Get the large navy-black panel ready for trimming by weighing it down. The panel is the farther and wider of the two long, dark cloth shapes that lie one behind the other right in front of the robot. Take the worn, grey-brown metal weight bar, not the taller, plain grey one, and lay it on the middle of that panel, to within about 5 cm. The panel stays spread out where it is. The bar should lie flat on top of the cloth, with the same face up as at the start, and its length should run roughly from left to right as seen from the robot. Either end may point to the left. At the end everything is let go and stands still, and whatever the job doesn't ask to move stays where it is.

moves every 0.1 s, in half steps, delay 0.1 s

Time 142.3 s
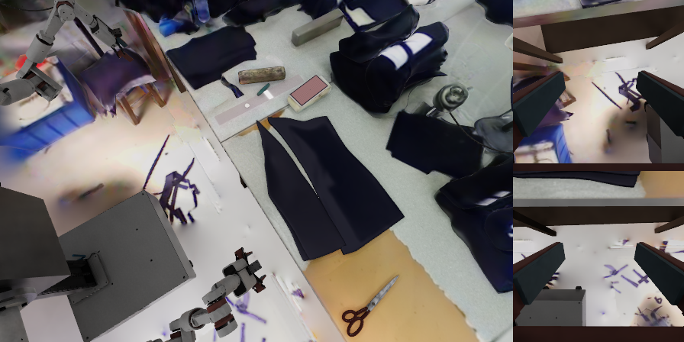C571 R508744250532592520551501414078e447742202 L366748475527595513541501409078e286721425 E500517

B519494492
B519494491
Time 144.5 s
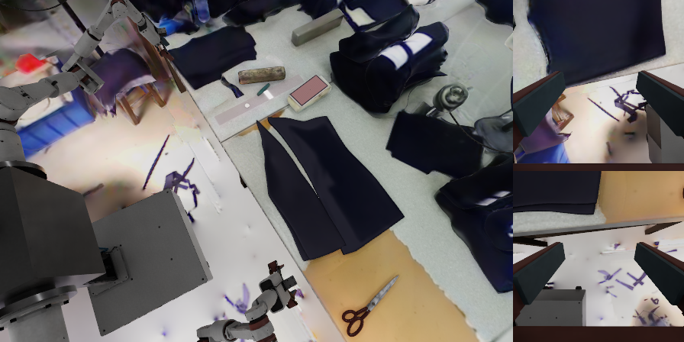C571 R534744239534592517544501410078e468742196 L412748475528595510533501405078e328721433 E500517

B519494492
B519494491
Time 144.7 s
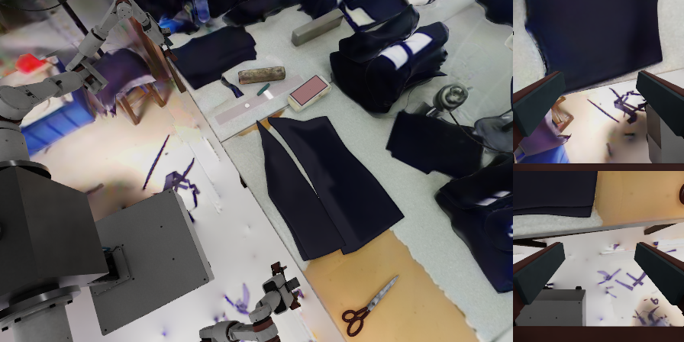C571 R536744238534592517543501410078e470742196 L416748475528595510532501405078e332721433 E500517

B518494492
B518494492
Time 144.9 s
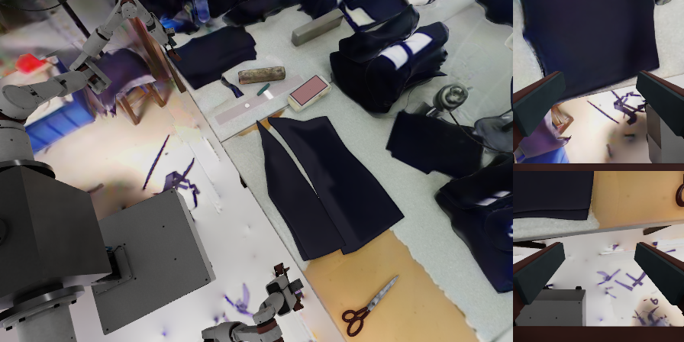C571 R538744237534592517542501409078e472742195 L421748475528595510531501405078e336721434 E500517

B518494491
B519494492
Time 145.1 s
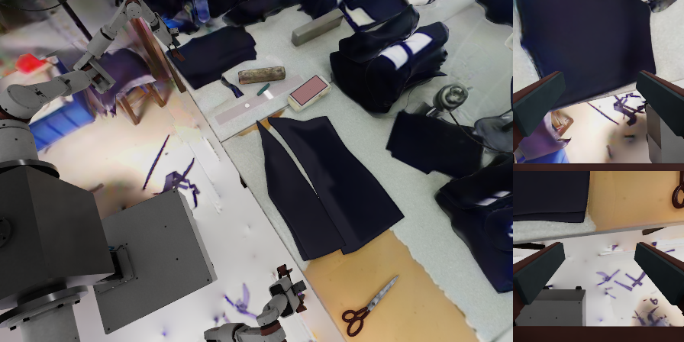C571 R540744236534592516541501409078e474742194 L425748475528595510530501405078e339721434 E500517

B519494492
B519494491
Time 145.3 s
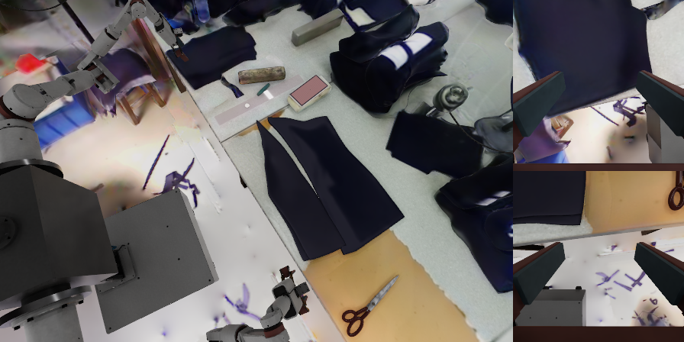C571 R543744234534592516541501409078e476742194 L429748475528595509530501404078e343721435 E500517

B519494491
B519494491
